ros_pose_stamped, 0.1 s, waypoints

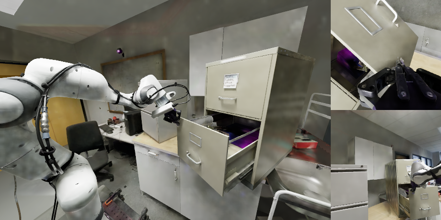R 487 -209 387, 38 -36 -85, -14 89 -43, 0. Camera -86 -495 639, 81 54 -24, 54 -84 -5
pose: {position: {x: 0.4874, y: -0.2091, z: 0.3865}, orientation: {x: -0.110, y: 0.957, z: -0.206, w: 0.174}}
gripper: {position: 0.0000}

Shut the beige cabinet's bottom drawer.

pose: {position: {x: 0.5615, y: -0.2562, z: 0.3869}, orientation: {x: -0.148, y: 0.937, z: -0.246, w: 0.201}}
